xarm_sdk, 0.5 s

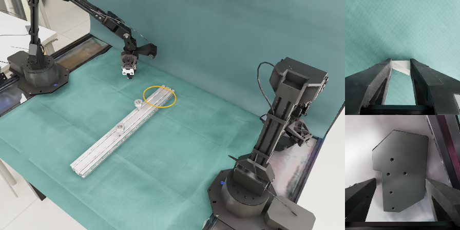R 299 -486 12, -1 -1 -100, 41 91 -1, 53. L 252 205 13, -2 1 -100, -80 -60 1, 18. Camera -460 -528 815, 56 39 -73, 58 -81 1
right.set_servo_cartesian([298.8, -485.7, 12.1, -179.3, -0.3, 155.7])
right.set_gripper_position(705)
left.set_servo_cartesian([251.9, 204.9, 12.5, 179.6, 1.2, -52.8])
left.set_gripper_position(241)

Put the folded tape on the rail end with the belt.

right.set_servo_cartesian([292.6, -475.7, 75.5, -179.9, 0.1, 157.0])
right.set_gripper_position(653)
left.set_servo_cartesian([247.8, 202.8, 35.7, 179.2, 1.3, -49.4])
left.set_gripper_position(194)
